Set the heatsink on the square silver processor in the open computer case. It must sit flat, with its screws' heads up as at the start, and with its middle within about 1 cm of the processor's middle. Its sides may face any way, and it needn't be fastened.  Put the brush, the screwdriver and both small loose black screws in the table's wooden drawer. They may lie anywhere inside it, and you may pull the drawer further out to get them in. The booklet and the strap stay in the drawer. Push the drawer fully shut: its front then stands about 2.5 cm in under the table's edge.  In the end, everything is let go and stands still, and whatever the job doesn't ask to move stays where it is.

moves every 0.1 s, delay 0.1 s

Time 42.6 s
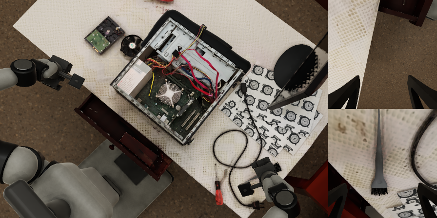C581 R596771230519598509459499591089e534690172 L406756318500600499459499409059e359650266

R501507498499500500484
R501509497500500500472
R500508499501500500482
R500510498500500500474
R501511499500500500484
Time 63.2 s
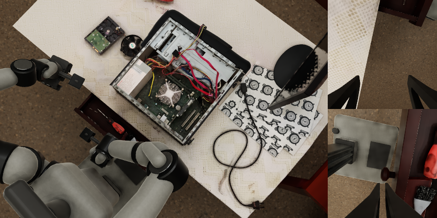C581 R442784254481598506556506583003e502673240 L406756318500600499459499409059e359650266

R499538491498496499500
R499532499499497500500
R495523496498497501500
R495511497
R498504499e505508498
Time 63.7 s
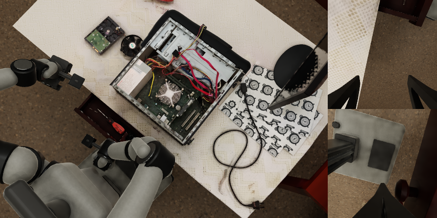C581 R442798250482598503551507586000e495680245 L406756318500600499459499409059e359650266

Re506505497
R501500498
R502499499
hold
hold
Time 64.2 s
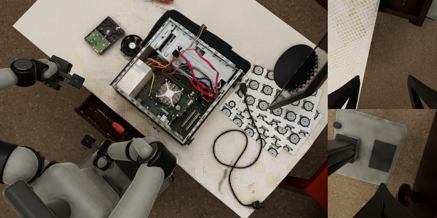C581 R441799250482598502550507586000e496682244 L406756318500600499459499409059e359650266

hold
hold
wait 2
R502500504502496499500
R505500509504492497500
R511500515506485493500
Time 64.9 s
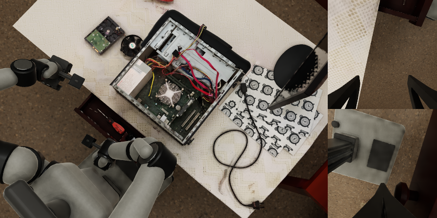C581 R442799251483598504548505587000e495682245 L406756318500600499459499409059e359650266

R512500518506479491500e495498503
R518501525508474487500e493498504
R523501531510473485500
R528501536512474479500
R529500539515476477500e481502508
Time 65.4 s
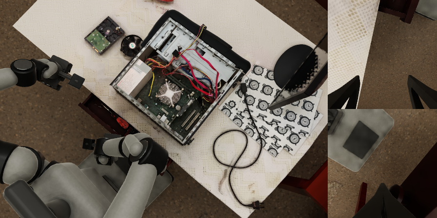C581 R449799258499600509508491599000e490679247 L406756318500600499459499409059e359650266

R528499540515480477500e489512505
R528500538514485478500
R519499529511489483500
R511499521508493489500
R503500510504498496500
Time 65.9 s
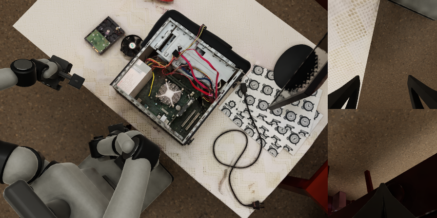C581 R462799274529590533472475593000e485684249 L406756318500600499459499409059e359650266

R500501506
R499500504
R501500504
R501499504
R502499504
R502499504
R501500503
R500500503
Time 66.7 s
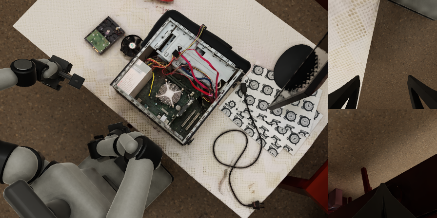C581 R462799275530589535471473592000e487687249 L406756318500600499459499409059e359650266

hold
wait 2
R501500502
R503500504
R505500506
R506500506e512504495
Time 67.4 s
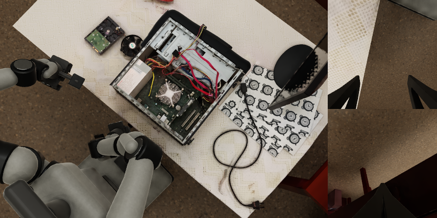C581 R463799276530588536471472592000e487687248 L406756318500600499459499409059e359650266

R507500505e515506494
R507500502
R509500503
R510500505
R512499506e512504494
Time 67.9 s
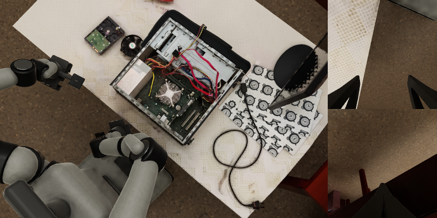C581 R463799278528589536470472591000e490688247 L406756318500600499459499409059e359650266

R500500500500500500500
R500500500500500500500
hold
hold
hold
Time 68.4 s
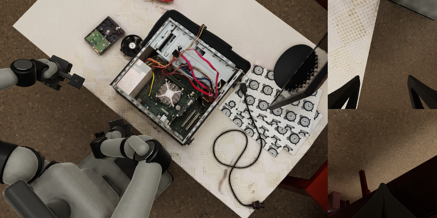C581 R463799278527590535470473592000e493690246 L406756318500600499459499409059e359650266

Re495496502
R496499494497501501500
R492497489496502503500e508502496
R485491476491503506514e515499493
R480487464487505509508
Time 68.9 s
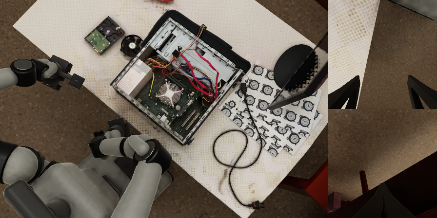C581 R461797278526591533472474593001e493687246 L406756318500600499459499409059e359650266

R486473464488505509524
R495461470490505508517
R501457473490504507529
R503459474490504507520
R503470479493503505519
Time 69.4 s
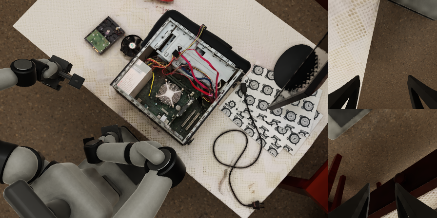C581 R455780265513598517482486597036e502675240 L406756318500600499459499409059e359650266

R502480483494502503509
R498492487495501503505
R496497491497500502500e505501496
R496501492e504504498
R495501491497500502500
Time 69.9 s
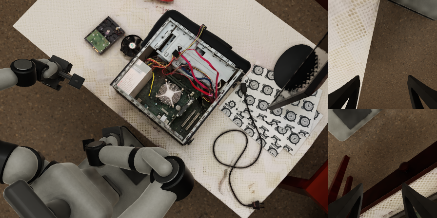C581 R457773263511599512485490598049e505666235 L406756318500600499459499409059e359650266

R495501492
R495501492
R496501493
R497501495
R498501497
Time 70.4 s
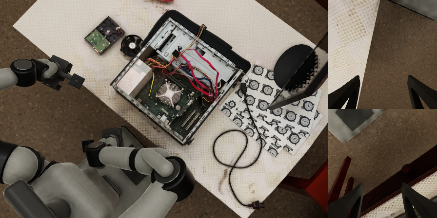C581 R457773261510599511485491598049e506666235 L406756318500600499459499409059e359650266

R499500498
hold
hold
hold
hold
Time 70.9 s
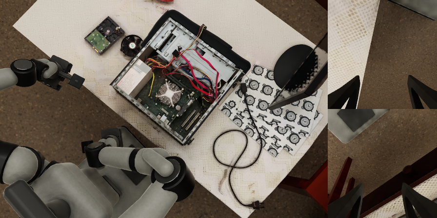C581 R456773261510599510485492598049e506666235 L406756318500600499459499409059e359650266

hold
hold
hold
hold
hold
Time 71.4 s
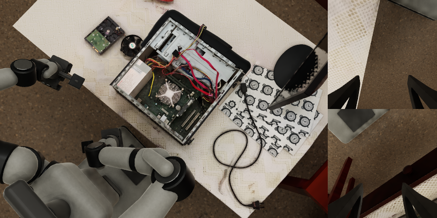C581 R456773260510599510485492598049e506666235 L406756318500600499459499409059e359650266

hold
hold
hold
hold
hold
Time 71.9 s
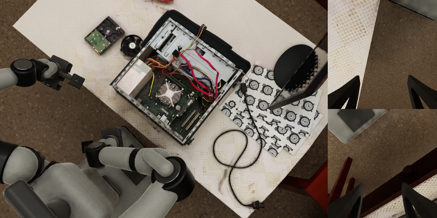C581 R456773260510599510485492598049e506666235 L406756318500600499459499409059e359650266

done
